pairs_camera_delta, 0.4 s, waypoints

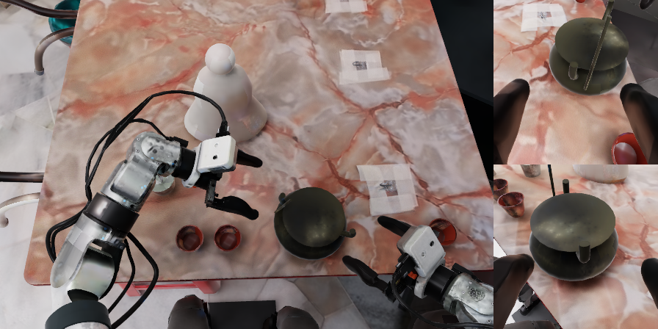R 193 122 617, -64 -40 66, 70 -65 30, 75. L 12 38 648, 85 31 42, -11 89 -44, 73. Camera 1059, 0 -41 -91

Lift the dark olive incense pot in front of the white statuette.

R: position x=+0 y=+0 z=+0 rotation rx=+0.0 ry=+0.1 rz=+0.0 grip=+1 | L: position x=+12 y=-3 z=+4 rotation rx=+0.2 ry=+1.9 rz=+1.8 grip=+3
